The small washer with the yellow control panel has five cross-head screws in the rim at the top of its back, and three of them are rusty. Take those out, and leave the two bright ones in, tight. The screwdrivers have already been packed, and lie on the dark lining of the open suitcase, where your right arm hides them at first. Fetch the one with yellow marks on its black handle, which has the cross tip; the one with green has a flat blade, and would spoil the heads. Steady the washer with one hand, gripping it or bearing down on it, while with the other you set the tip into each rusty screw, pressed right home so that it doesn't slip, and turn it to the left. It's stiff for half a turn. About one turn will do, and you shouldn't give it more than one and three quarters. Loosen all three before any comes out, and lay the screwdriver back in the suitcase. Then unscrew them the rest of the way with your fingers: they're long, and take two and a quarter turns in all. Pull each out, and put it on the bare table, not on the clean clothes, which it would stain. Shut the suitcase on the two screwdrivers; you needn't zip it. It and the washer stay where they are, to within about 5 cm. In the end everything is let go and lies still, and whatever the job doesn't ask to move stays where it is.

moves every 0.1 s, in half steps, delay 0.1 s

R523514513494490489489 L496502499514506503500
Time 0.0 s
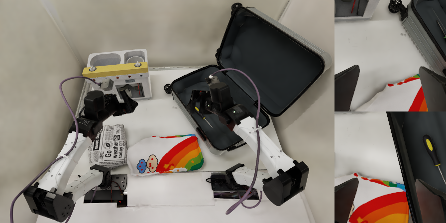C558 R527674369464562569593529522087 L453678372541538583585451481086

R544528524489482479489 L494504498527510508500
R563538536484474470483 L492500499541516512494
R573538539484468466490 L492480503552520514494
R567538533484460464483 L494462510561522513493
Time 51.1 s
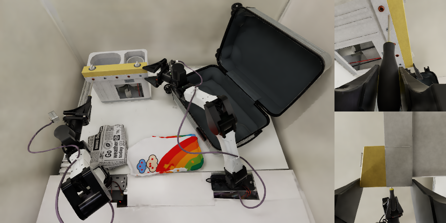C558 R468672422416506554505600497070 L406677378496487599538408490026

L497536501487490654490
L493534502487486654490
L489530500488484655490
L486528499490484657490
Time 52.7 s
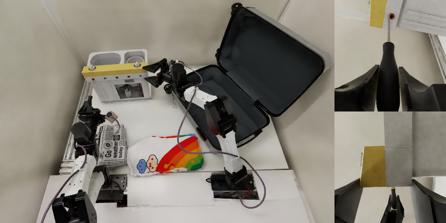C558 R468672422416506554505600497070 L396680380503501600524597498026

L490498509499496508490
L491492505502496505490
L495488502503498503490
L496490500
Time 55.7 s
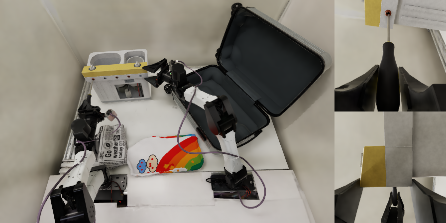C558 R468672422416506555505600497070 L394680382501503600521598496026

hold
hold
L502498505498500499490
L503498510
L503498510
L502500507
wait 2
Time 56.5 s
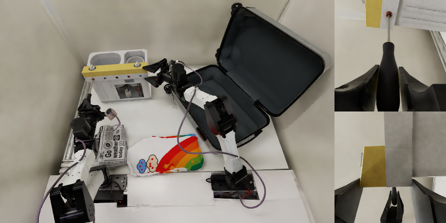C558 R468672422416506555505600497070 L394679383502504600521598496026

hold
L501500503500500485490
L502500501500500468490
L502500501500500451490
L502500501501500442490
L503500499501500438490
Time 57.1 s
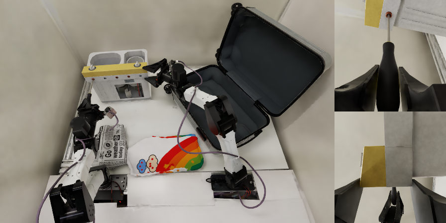C558 R468672422416506555505600497070 L394680383502504600535594496026

L504500500502500434490
L503500499500500434490
L501500498501500432490
L500500500502502430490
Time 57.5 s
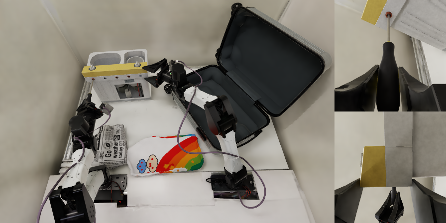C558 R468672422416506555505600497070 L395681383502503600558581497026

L503500499503502428490
L503500499503502428490
L504500500503500428490
L504498500503500428490
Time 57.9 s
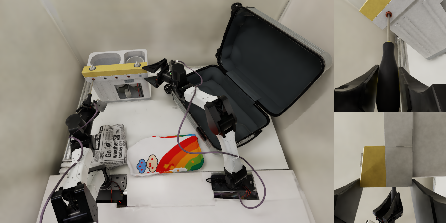C558 R468672422416506555505600497070 L396682383503501600579562497026

L503498499503500428490
L503498499502502430490
L503498499501502432490
L503498499501502432490
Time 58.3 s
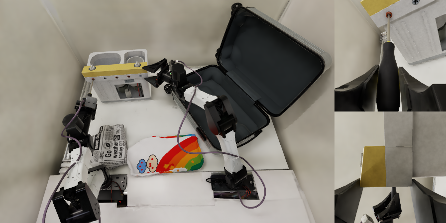C558 R468672422416506555505600497070 L398682383502499600594535498026

L503498499501500432490
L503498499503500432490
L503498499502500434490
L502498501502502434490
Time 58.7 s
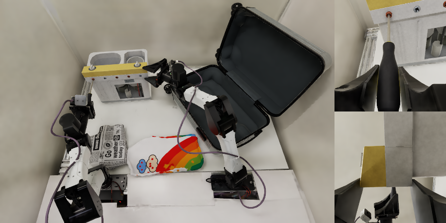C558 R468672422416506555505600497070 L399682383501498600600506499026

L502498501502502434490
L502498501502502434490
L503498499502500434490
L503498499502500434490
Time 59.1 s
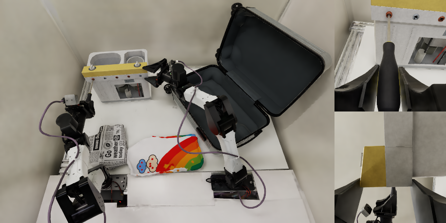C558 R468672422416506555505600497070 L400682383500497600597477499026

L502498501502500434490
L500498500502502434490
L500498500502502434490
L500498500502502434490
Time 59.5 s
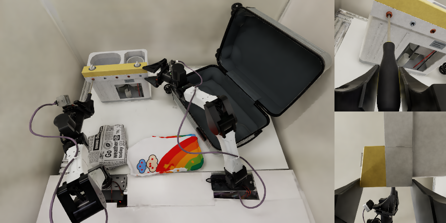C558 R468672422416506555505600497070 L402681383499497600587450499026

L500498500502500434490
L500500500504500435490
L500500500504500435490
L500500500504500435490
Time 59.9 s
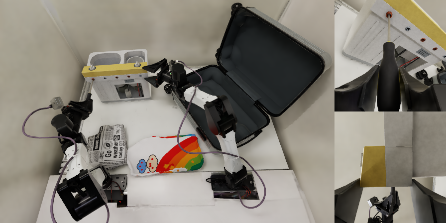C558 R468672422416506555505600497070 L402680383498497600569427500026

L500500500504500435490
L500502500504498435490
L500502500506498436490
L501504498506498436490
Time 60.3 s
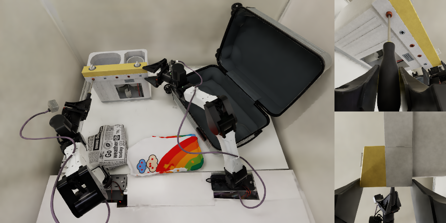C558 R468672422417506555505600497070 L403678383497499600545411500026

L501504498506498436490
L499504497506498436490
L499504497506498436490
L499504497506498436490
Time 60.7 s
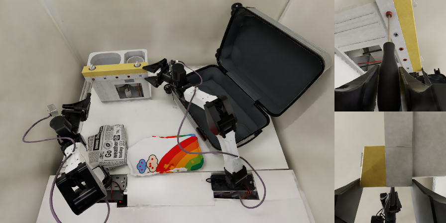C558 R468672422417506555505600497070 L403677383495499600518402500026

L499504497507498434490
L497504497507496434490
L496504499505496433490
L496502499504496435490
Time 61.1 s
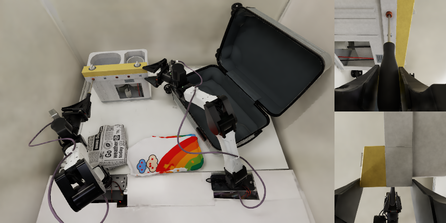C558 R468672422417506555505600497070 L403676383494499600489401499026

L496502499504498435490
L497504497504496435490
L497504497505496433490
L502506479506494451490
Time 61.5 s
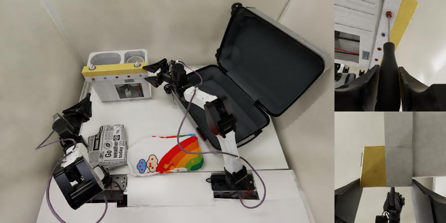C558 R468672422417506555505600497070 L402675383494501600462408498026

L507510462510492470490
L536510463509494495490
L566510470506498513490
L564514484500500515490
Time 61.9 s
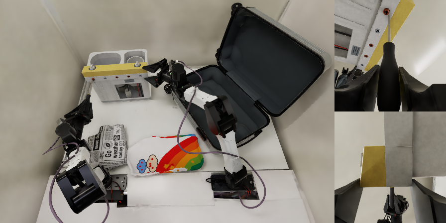C558 R468672422417506555505600497070 L406671380491494599456411490026

L571538494493500519490
L563564499483496521490
L549576500480492518490
L559572498480494524490
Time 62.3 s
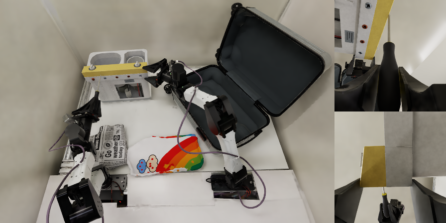C558 R468672422417506555505600497070 L421668379499488599466407488026

L552568499483490528490
L543570500482490525490
L543570500482492525490
L530572501480490524490
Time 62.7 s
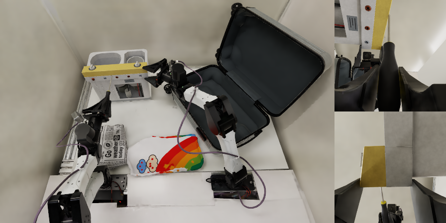C558 R468672422417506555505600497070 L431669379501487599476404487026

L528570500480490524490
L529564498482494523490
L518558498484492519490
L507554498485492516490
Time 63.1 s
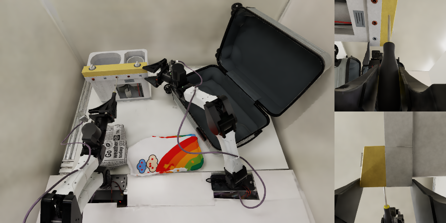C558 R468672422417506555505600497070 L437671379500489599485402489026

L501552498488490553490
L496552499489490594490
L496548499490490629490
L501536498491492647490
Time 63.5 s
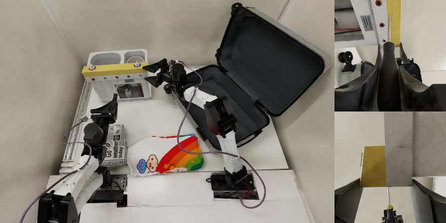C558 R468672422417506555505600497070 L437676379498490599515402490026

L501528498493492654490
L498534499493490659490
L492540499492488662490
L487542499491486664490
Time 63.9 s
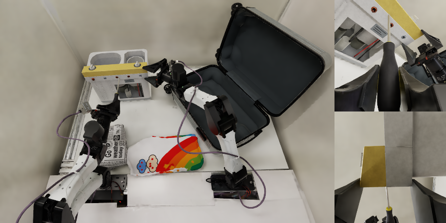C558 R468672422417506555505600497070 L437678379504488599575435489026

L484534498493486665490
L481530499495486666490
L480530501495484666490
L480526501497484666490
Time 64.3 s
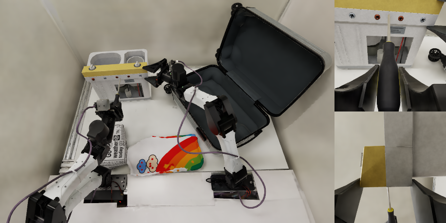C558 R468672422417506555505600497070 L434681379508491599600503492026

L478514506497488621490
L475502509498488577490
L475498514498488538490
L479492515499490519490
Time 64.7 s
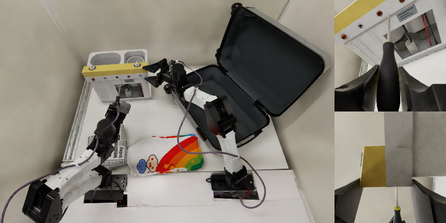C558 R468672422417506555505600497070 L431683380508498600587549494026

L482494519498492510490
L487498512498494506490
L491502507
L496504500
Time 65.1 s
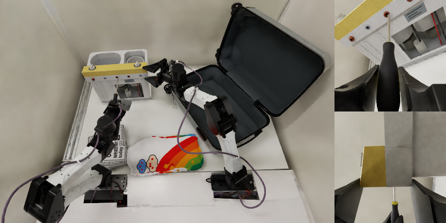C558 R468672422417506555505600497070 L429682382504498600585552497026

L496504500
L496506500
L496506500
L496506500
L497506501
L498506499
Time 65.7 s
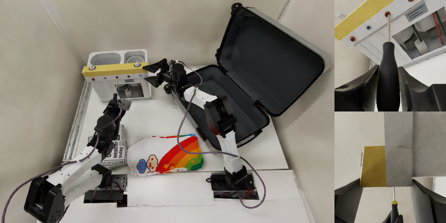C558 R468672422417506555505600497070 L429682382504499600585552497026

L500504500
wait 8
L498502506499498504490
L496504511497496507490
L494502515496496511490
L495496513498496510490
L496484509502498505490
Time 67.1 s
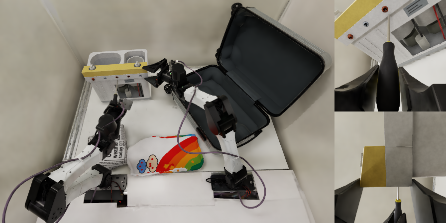C558 R468672422417506555505600497070 L428685383502503600582557497026

L498482506
L499484504
L501486503
L503486503
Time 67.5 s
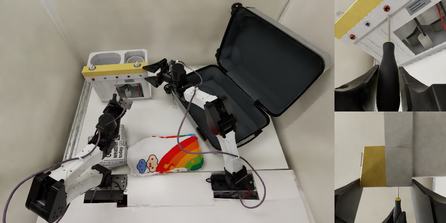C558 R468672422417506555505600497070 L427684384502502600582558497026

L503486503
L504492501
L502496501
hold
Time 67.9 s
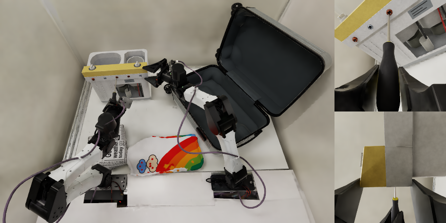C558 R468672422417506555505600497070 L427682384502501600582557498026

hold
L503500503
L502500505
L502500505
L501496503
L501494503
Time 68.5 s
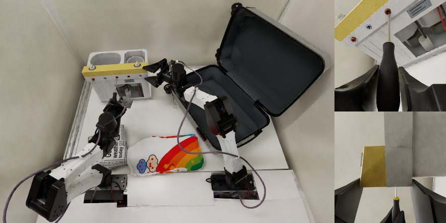C558 R468672422417506555505600497070 L427683385502502600582558498026

L500494500
L500494500
L500494500
L500494500
L500494500
L500494500
L500496500
L500494500
L500496500
L500496500
L499494502
L501494503
L501494503
L499494502
L501494503
L501494503
L501494503
L499496502
L499494502
L499494502
L501494503
L501494503
L499494502
L501494503
L499494502
L501494503
L500494504
L500494504
L500494504
L500494504
L500494504
L500494504
L500494504
L500494504
L500494504
L500494504
L500494504
L500494504
L500494504
L500494504
L500492504
L500492504
L500492504
L500492504
L500494504
L500492504
L500492504
L500492504
L500494504
L500494504
L500494504
L500492504
L500494504
L500494504
L500494504
L499496491503500499490
L498498478505502498490
L498498478505502498490
L507508472504506495490
L516534476499508497490
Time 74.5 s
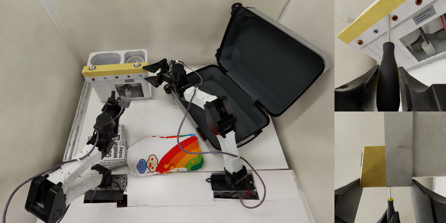C558 R468672422417506555505600497070 L427676383502494600584554502026

L520554478492508499490
L511562487487504501490
L500562496484498502490
L494558504484496502490
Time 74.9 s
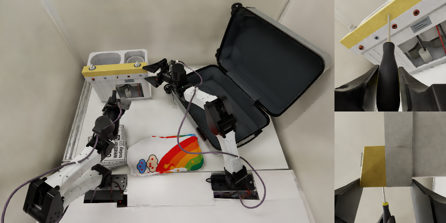C558 R468672422417506555505600497070 L430675382505491600585553501026

L493556508483496500490
L494550510483496500490
L491542507487496499490
L495536502489496500490
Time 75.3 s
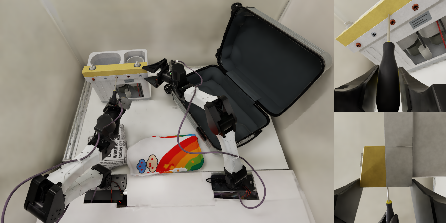C558 R468672422417506555505600497070 L429678384503495600584554500026

L498532499490498498490
L499530497490500498490
L499530497492500499490
L499530497492500499490
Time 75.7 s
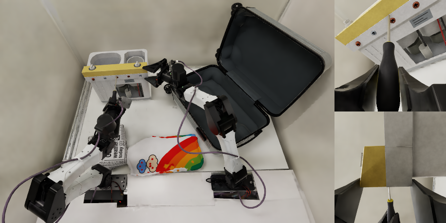C558 R468672422417506555505600497070 L429679384503495600584554500026

L499530497491500501490
L499528497491500501490
L499528497491500501490
L499528497492500503490
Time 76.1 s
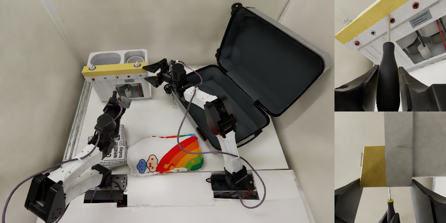C558 R468672422417506555505600497070 L429679384503496600585552500026

L496524499492500503490
L497522497494500504490
L497518497
L499512497
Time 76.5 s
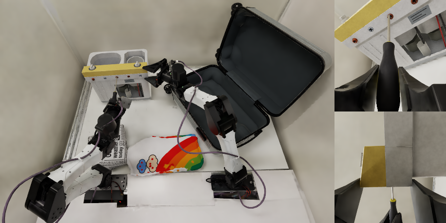C558 R468672422417506555505600497070 L428682383502498600585553499026

hold
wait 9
L500496504500498504490
L499496508500498511490
L499496508500498511490
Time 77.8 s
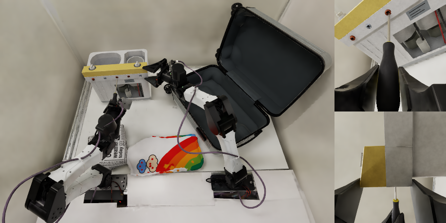C558 R468672422417506555505600497070 L428683383502500600584554498026

L500492506502498507490
L500486504
L499484504
L500484504
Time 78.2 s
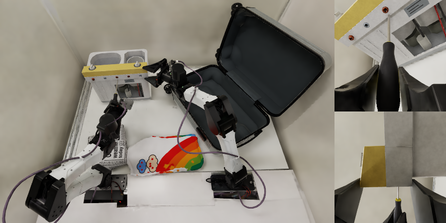C558 R468672422417506555505600497070 L428684384502502600582557497026

L500484504
L500484504
L499484502
L501484503
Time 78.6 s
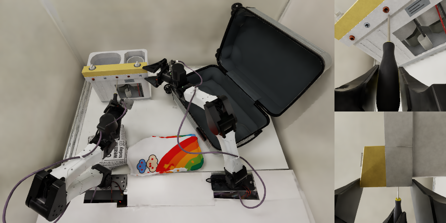C558 R468672422417506555505600497070 L428684384501501600582558498026

L501486503
L501486503
L501488503
L502490501
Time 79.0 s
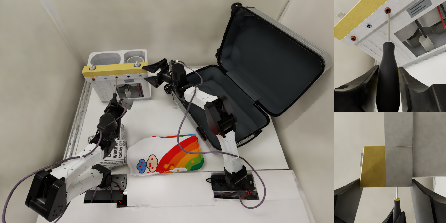C558 R468672422417506555505600497070 L428683384501500600582557499026

L502494501
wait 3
L501498503
L500498504
L500498504
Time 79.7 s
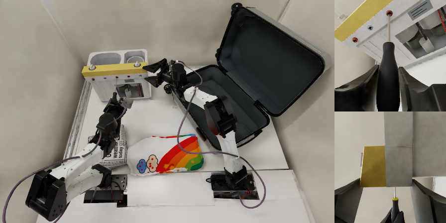C558 R468672422417506555505600497070 L428682384501499600582557500026

L503502503
L501504503
L502504501
L502504501
L502504501
L502504501
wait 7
L499504497
L500504496
L499504497
L499504497
L497504497
L499504497
L499504497
L499504497
L499504497
L499504497
L499504497
L497504497
L499504497
L499504497
L499504497
L498506495
L498506493
